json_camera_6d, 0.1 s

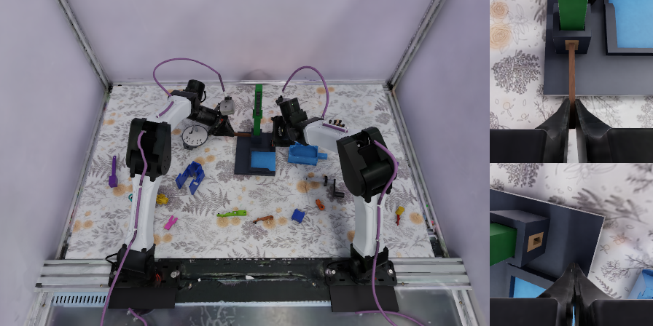R 98 -74 1119, -34 -6 94, 94 1 34, 0. L -45 -108 1118, 88 28 38, -5 86 -51, 6. Camera 958, 0 -51 -86
{"right": {"position": [0.098, -0.074, 1.119], "rotation": [0.026, -0.998, -0.055, 0.941, 0.006, 0.338], "gripper": 0.000}, "left": {"position": [-0.045, -0.108, 1.118], "rotation": [0.470, -0.433, -0.769, -0.051, 0.856, -0.514], "gripper": 0.006}}

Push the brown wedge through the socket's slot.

{"right": {"position": [0.104, -0.047, 1.132], "rotation": [0.003, -1.000, 0.018, 0.950, 0.009, 0.312], "gripper": 0.000}, "left": {"position": [-0.041, -0.108, 1.120], "rotation": [0.484, -0.427, -0.764, -0.047, 0.859, -0.510], "gripper": 0.000}}
